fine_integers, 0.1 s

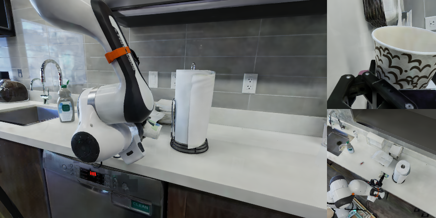R 513 -77 91, 94 27 -19, 23 -13 96, 78. Camera 12 -460 312, 84 50 -22, 52 -85 3
51295,-7677,9065,13627,14838,14120,7841

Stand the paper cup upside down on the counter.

52766,-7692,8741,9732,16728,10440,7843
